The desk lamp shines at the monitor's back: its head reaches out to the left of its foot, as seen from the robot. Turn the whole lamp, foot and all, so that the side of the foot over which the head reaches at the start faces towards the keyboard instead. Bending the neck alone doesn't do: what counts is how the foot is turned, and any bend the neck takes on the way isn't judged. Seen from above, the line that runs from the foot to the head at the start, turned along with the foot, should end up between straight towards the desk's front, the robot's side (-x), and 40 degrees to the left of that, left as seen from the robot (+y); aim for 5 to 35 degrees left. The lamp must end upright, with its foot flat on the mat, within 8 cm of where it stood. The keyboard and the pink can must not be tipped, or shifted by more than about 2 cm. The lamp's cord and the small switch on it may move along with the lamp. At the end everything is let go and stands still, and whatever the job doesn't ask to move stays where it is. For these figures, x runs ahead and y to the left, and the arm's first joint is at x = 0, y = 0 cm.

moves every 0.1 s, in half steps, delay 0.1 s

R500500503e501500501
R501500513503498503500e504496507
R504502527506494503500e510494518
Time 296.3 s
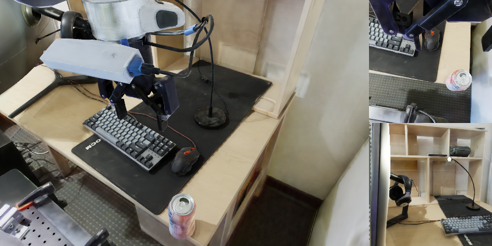C541 R477581339505600495411506545088e377487279

R507502547511490506500e516488530
R514504568517484506500e524484544
R523504582521480507500e534480559
R533506595523478508500e544478572
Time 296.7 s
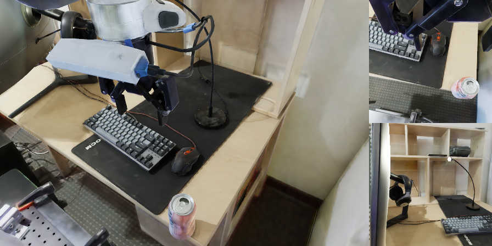C541 R477582346503600501409502540088e378486281

R540510605525478508500e554478582
R548514616530476507500e562478590
R557518624533476504500e571482596
R565524630535476501500e578488600
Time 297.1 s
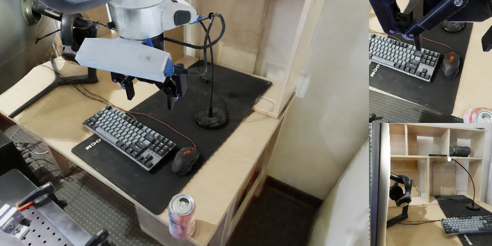C541 R480583361498599516405493529088e384484290

R572528634537476500500e586494600
R577534636537478497500e593500602
R584542634540480494500e599508599
R589548631540484491500e605516596
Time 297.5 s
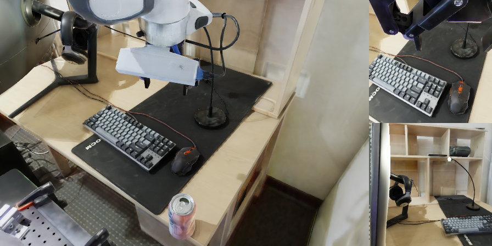C541 R487587381495594534402488517088e394483302

R593556624540488489500e608524590
R595562614538492487500e609532586
R595570606535496487500e609538578
R593574593533500484500e609546572
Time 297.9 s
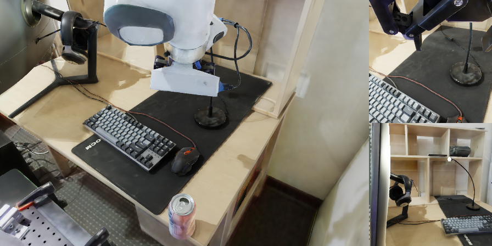C541 R497596398496585552401490509088e407485314

R591580582530504484500e608550562
R586584569527508484500e603554555
R579586559524510487500e598558547
R574586548520512489500e592558541
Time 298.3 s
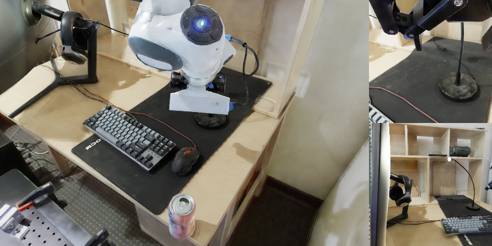C541 R507608409503577564401495510088e421491323

R565584540517514489500e585558534
R558578532513514490500e578556527
R550572524510514490500e568552520
R542564520507514493500e558548515
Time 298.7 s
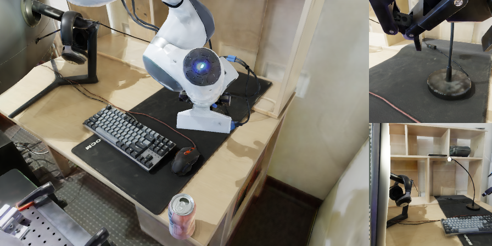C541 R513621414509572569401497516088e432499328

R537552514506512494500e548540511
R531540511504510496500e538534507
R527524510503508494500e528524503
R523510508503506494500e517514500
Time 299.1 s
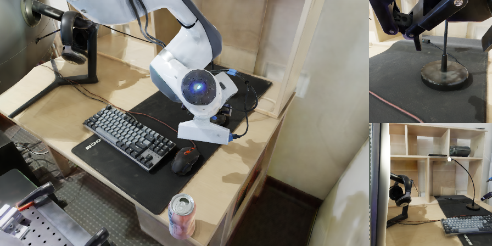C541 R516630415513571570402498521088e438504330

R520500506503504494500
R518494504501502496500
R517492503
R514494503
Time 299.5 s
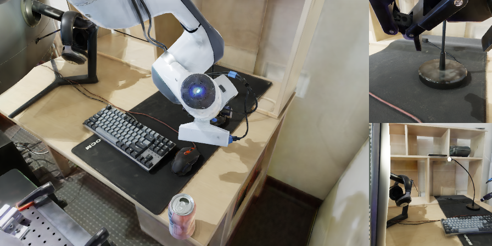C541 R517631416515570570403498522088e439505331

R510496501
R507500501
hold
hold
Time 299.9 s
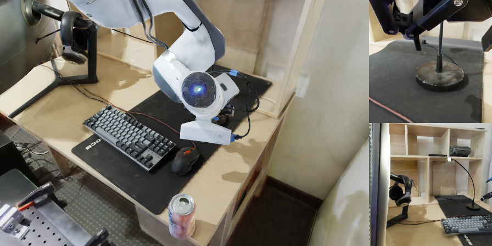C541 R518631416516570570403499523088e440506330

hold
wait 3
R500508514
R501518530
R504532549
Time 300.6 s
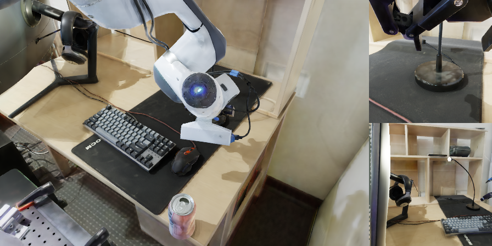C541 R519631417516569570403499523088e441507331

R507544564
R510554572
R511556574
R511544557
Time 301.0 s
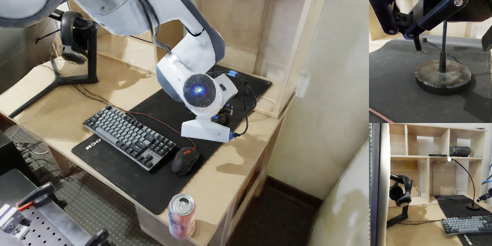C541 R519637425515569570403499522088e444512335

R513540549
R514532542
R514526537
R511524534
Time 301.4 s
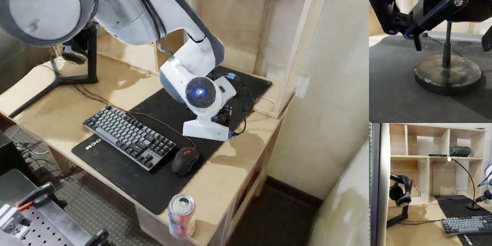C541 R520642431515569570403499522088e447518339

R509522531
R507518527
R504516524
R504514521
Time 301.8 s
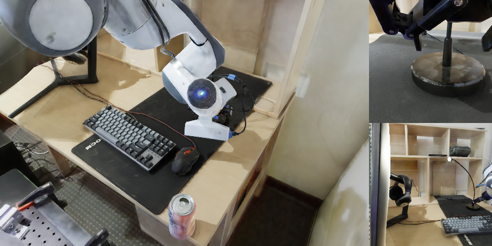C541 R521644434516569571403499523088e448521341

R504514521
R503512517
R501510516
R501510513
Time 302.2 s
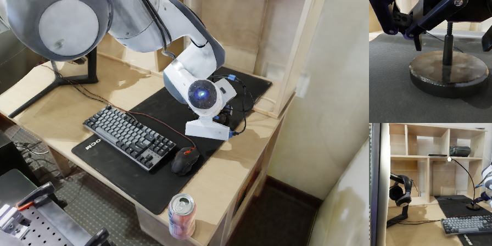C541 R522646436516569571403499523088e449524342

R500506511
R500504508
R499504507
R497502506
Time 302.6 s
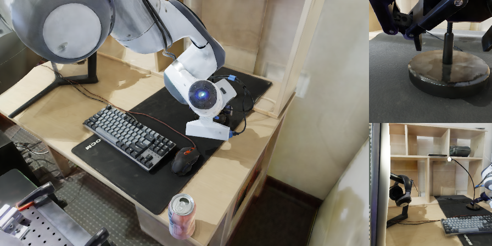C541 R522647437516569571403499523088e449524342

R497502506
R497502506
R499502501
hold
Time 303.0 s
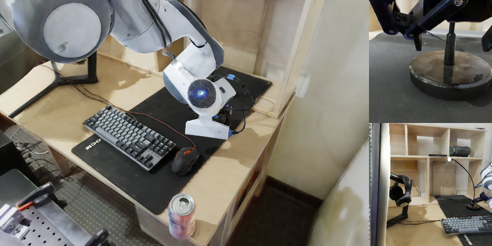C541 R521647438516569570403500523088e449525343

R501502496
R501502496
hold
hold
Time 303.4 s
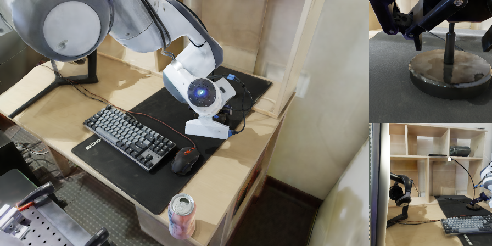C541 R522647438516570570403500523088e449525344

hold
hold
hold
R499500501500500500460
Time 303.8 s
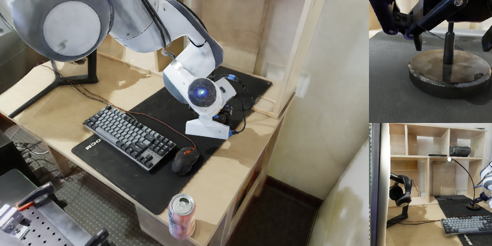C541 R522647438516570570403500523088e449525344

R499500501500500500460
R499500501500500500460
R499500501500500500460
R499500501500500500460
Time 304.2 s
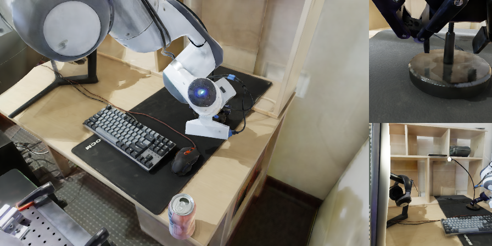C541 R522647438516570570403500523057e449525344

R499500501500500500460
R500500500500500500460
R500500500500500500463
R500500500500500500472
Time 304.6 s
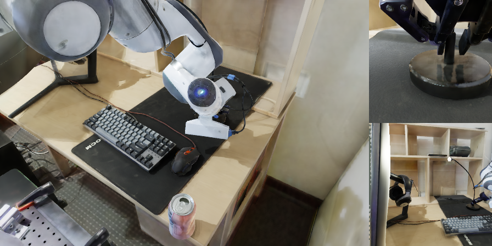C541 R522647438516570570403500523023e448525344

R500500500500500500482
R501500499500500500485
R501500499500500500485
R501500499500500500485
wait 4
R501494499
R501490499
R501488499501496499490
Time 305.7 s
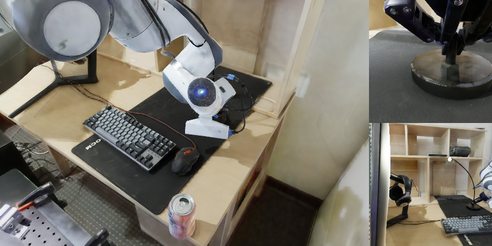C541 R521647438516570570403500523015e448525344

R499486499501492499490
R499486499503480500490
R499486499503472500490
R497486497503462503490
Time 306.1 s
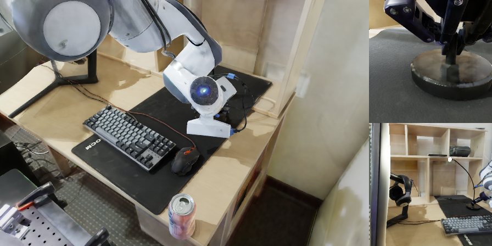C541 R521647438512571570401501516015e449525344

R494486497503456503490
R494486500504452501490
R494486503506452503490
R494486506506450503490
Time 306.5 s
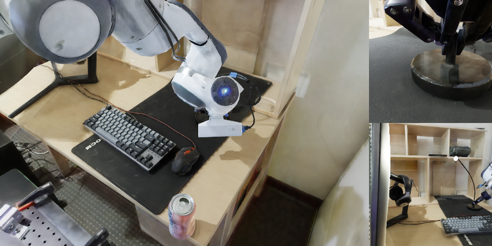C541 R521647437498571570400501496015e450526342

R496486507506450503490
R497486508506450503490
R499484510507450504490
R500484508507450504490
